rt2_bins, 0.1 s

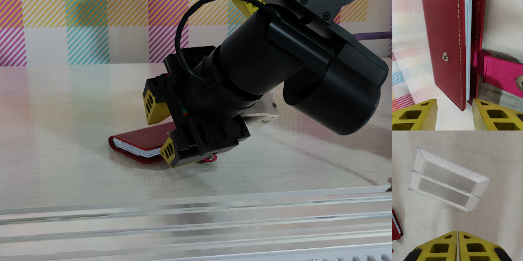R 340 -118 140, 9 4 -100, 39 -92 0, 0. L 144 23 33, 66 44 -61, -53 -30 -79, 30. Camera -373 65 197, 94 -14 -30, -14 -99 0

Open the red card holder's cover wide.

0 128 128 128 128 128 128 255 130 129 128 128 128 128 173
